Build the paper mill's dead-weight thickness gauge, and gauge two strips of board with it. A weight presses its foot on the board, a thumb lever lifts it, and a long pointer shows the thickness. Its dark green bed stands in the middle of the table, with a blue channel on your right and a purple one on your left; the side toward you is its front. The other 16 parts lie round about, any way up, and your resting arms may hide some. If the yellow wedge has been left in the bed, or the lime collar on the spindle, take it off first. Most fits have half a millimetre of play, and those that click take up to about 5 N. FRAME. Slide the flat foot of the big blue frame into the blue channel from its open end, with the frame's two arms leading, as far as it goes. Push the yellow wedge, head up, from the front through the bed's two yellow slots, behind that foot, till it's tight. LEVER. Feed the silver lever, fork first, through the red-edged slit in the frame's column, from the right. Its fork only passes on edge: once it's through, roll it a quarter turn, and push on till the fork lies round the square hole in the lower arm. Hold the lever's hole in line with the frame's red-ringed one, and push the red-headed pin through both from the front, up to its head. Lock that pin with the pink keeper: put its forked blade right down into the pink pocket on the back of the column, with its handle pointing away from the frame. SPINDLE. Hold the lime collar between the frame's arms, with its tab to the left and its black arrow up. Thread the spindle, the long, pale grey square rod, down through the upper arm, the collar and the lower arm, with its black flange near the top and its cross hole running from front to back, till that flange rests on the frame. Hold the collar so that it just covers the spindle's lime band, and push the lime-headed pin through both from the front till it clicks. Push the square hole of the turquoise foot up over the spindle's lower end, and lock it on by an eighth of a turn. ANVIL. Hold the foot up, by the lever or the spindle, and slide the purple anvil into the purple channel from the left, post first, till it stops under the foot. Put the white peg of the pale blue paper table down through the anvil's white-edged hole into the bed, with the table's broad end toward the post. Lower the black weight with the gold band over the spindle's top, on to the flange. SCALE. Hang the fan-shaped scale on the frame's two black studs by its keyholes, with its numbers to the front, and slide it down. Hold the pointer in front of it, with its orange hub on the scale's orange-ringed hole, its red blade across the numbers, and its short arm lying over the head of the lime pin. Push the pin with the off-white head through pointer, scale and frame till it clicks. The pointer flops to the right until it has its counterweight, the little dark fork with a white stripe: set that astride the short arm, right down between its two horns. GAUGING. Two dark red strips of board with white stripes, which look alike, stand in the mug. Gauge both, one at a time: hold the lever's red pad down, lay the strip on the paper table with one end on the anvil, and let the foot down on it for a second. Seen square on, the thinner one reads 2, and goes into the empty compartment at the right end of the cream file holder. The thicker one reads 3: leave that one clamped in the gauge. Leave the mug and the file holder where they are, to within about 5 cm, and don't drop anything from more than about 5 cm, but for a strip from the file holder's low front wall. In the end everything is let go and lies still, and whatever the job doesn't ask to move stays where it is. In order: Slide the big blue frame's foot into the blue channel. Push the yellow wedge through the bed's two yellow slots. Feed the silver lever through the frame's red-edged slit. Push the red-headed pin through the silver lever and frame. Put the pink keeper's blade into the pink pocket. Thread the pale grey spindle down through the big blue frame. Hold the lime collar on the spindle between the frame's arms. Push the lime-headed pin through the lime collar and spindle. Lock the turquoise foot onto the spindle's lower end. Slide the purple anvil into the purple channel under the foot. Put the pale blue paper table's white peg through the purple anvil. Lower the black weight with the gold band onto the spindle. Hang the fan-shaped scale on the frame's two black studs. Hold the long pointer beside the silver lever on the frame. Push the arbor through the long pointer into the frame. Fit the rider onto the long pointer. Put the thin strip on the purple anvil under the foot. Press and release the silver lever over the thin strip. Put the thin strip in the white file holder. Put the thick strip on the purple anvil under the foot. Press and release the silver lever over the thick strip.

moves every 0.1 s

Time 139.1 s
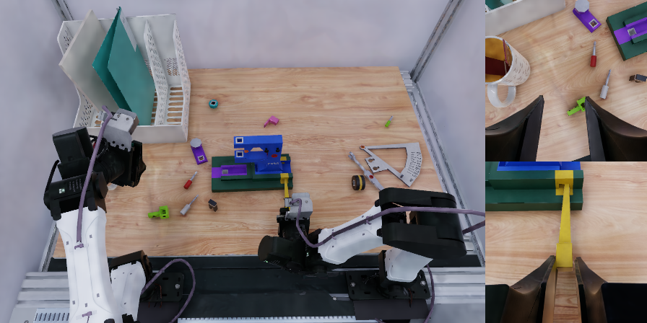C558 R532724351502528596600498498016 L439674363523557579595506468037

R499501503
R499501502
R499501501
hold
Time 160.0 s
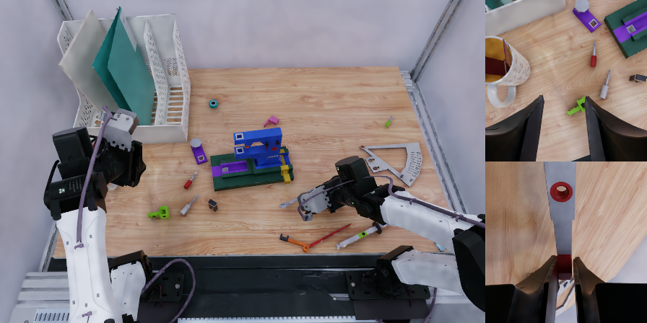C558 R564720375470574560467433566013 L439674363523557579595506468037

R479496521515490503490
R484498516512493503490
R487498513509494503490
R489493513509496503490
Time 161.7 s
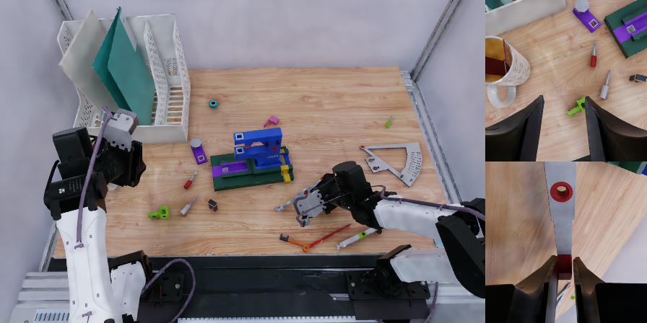C558 R559722378463568563462427556013 L439674363523557579595506468037

R500497502
R501498501
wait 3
R500502501501501500490
R499504503502501501490
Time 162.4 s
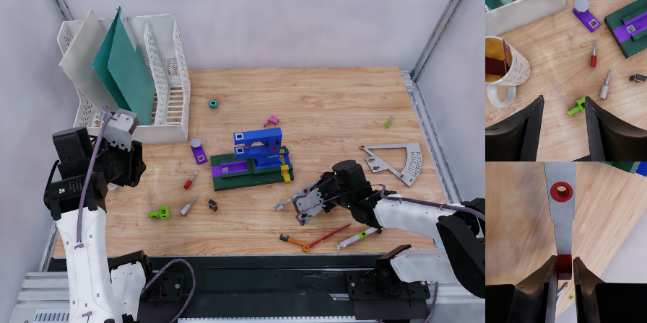C558 R559721378463567564463426556013 L439674363523557579595506468037

R500507502
R501510502
R502511499
R504512497499502500490
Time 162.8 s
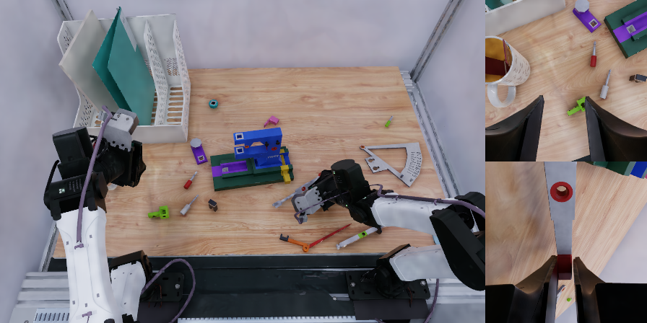C558 R558722380462565566464424554013 L439674363523557579595506468037

R505514494
R506516492497502499490
R506517491497502499490
R507516491497502499490
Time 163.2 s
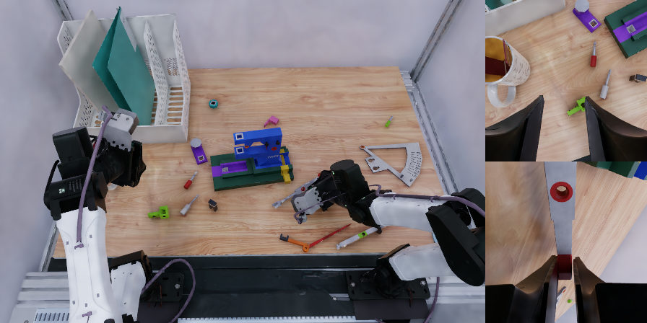C558 R558723380462565565463424554013 L439674363523557579595506468037

R507514491497502499490
R507512492498502499490
R506511492
R506511492
R506512492498502499490
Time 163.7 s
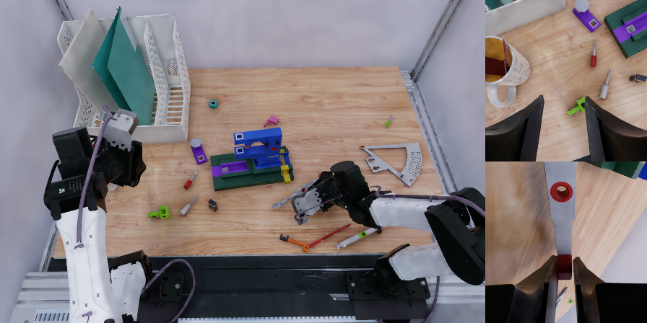C558 R558724380462566565463425555013 L439674363523557579595506468037

R506511493498502499490
R504507496
hold
hold
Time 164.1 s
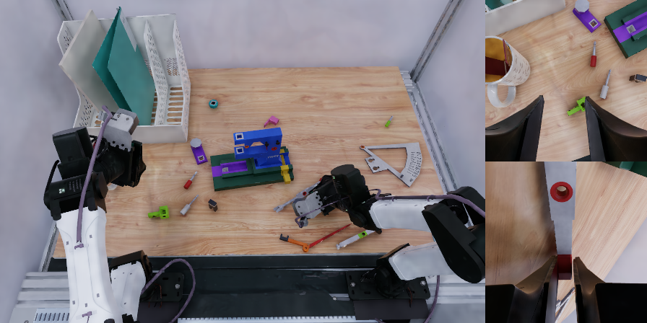C558 R559726378463567565464426556013 L439674363523557579595506468037

hold
hold
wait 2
R500501499499500500514
R501502498499500499510
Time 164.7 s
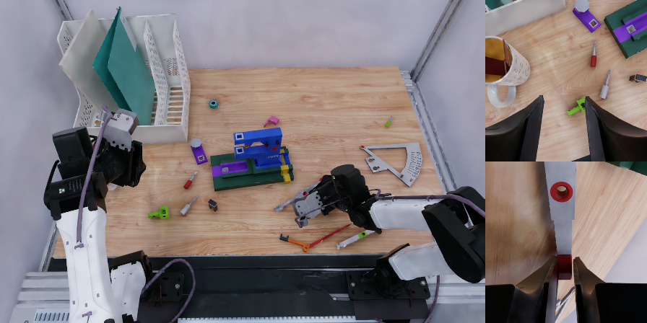C558 R559726378463567565464425556018 L439674363523557579595506468037

R502500496498500499509
R503499494
R503497492
R504495491
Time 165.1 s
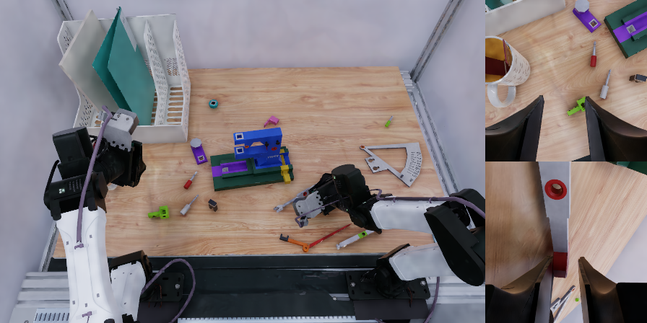C558 R559725378463566565465425556022 L439674363523557579595506468037

R505496489
R505498488497499498500
R506500487496499498500
R506500487496499498500
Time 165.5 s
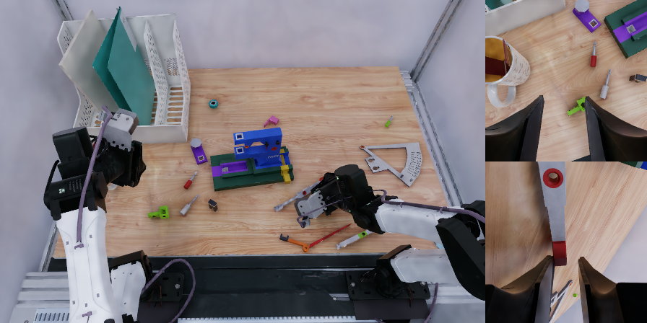C558 R560722377463565566465424555022 L439674363523557579595506468037

R506500486495499497500
R507500484494499497500
R507497483494499497500
R507493482495499497500
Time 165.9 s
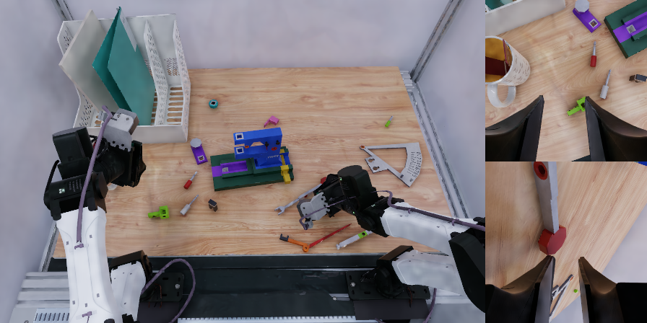C558 R562720374463566566465425556022 L439674363523557579595506468037

R506491484496499498500
R505490487496500499500
R504494490494503501500
R503496492492506503500
